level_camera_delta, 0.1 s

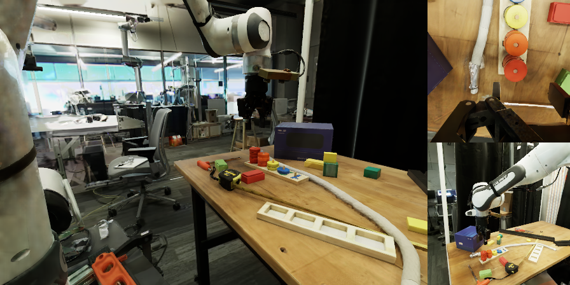R 136 107 701, 0 100 0, -83 0 -56, 56. Camera 246, -1 22 98, 100 3 0

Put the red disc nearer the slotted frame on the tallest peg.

done
